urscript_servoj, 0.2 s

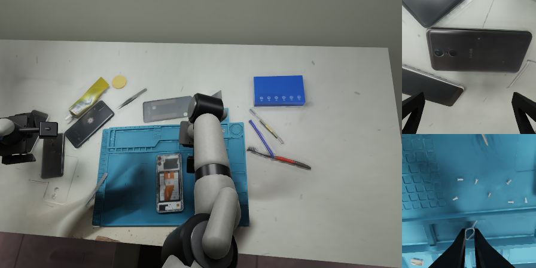R joints -45 22 -43 -50 -98 -67 -27, 486 -212 15, 0 1 -100, -1 100 1, 9. L joints -86 27 -118 -70 49 31 -36, 425 266 92, -3 16 -99, -97 -25 -1, 88. Camera 277 -301 760, 30 12 -95, 9 -99 -9
servoj([-0.7774, 0.3753, -0.7422, -0.8746, -1.7083, -1.1680, -0.4648]) # right
rq_move(228) # right
servoj([-1.5016, 0.4690, -2.0583, -1.2243, 0.8467, 0.5378, -0.6217]) # left
rq_move(4) # left

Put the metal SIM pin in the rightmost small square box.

servoj([-0.7791, 0.3790, -0.7517, -0.8807, -1.6827, -1.1607, -0.4906]) # right
rq_move(244) # right
rq_move(0) # left
